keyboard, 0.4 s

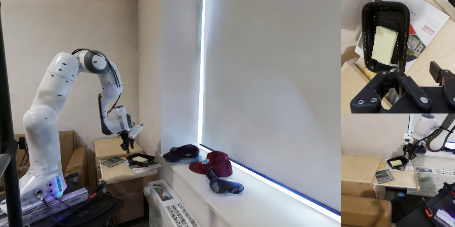R -290 424 1186, 13 94 32, -35 35 -87, 49. Camera 531, 0 13 99, 100 -1 0

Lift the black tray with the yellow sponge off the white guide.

> d11 f60 w18 x14
